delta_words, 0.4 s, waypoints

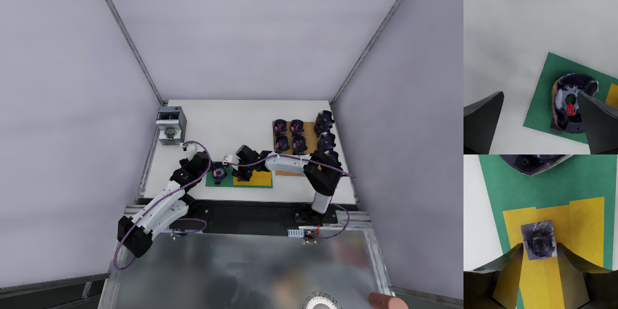R 19 926 370, -52 85 7, 17 2 98, 40. L -182 854 398, -11 65 75, 94 -18 30, 87. Camera 966, -3 88 47, 100 3 0

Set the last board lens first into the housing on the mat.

R right 0 tipaway 0 close 38 L right 0 open 1
